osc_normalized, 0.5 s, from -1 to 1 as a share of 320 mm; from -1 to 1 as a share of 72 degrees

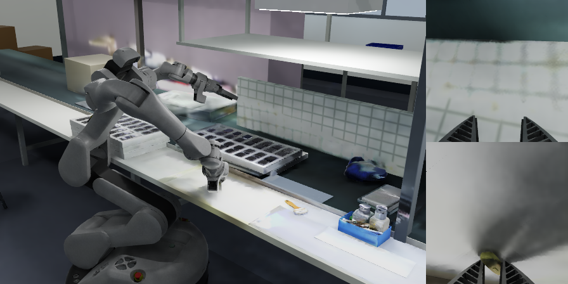R 412 7 17, -18 75 -64, -97 -23 0, 15. L 298 560 228, 67 58 -46, -72 67 -20, 43. Camera 974 -1606 810, -32 88 -34, 94 34 0

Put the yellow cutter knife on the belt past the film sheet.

[0.035, 0.030, 0.138, -0.002, -0.003, 0.002, 0.85, 0.000, 0.000, 0.000, 0.000, 0.000, 0.000, 0.28]
